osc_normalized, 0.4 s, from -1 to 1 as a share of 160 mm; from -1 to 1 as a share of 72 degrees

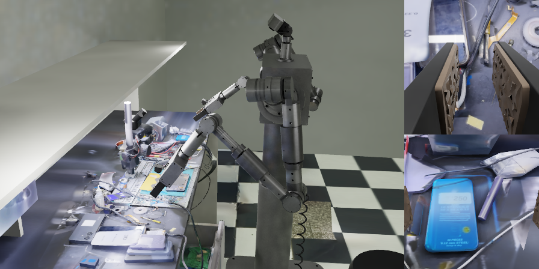R 367 -454 128, 77 -2 -63, -3 -100 0, 78. L 376 448 145, 59 2 -81, 0 -100 -2, 19. Camera 36 1767 843, 13 -93 -34, -99 -14 0

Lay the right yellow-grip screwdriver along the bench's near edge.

[0.000, 0.000, 0.000, 0.000, 0.000, 0.000, -1.00, 0.001, -0.019, -0.039, 0.004, 0.023, -0.010, 0.59]
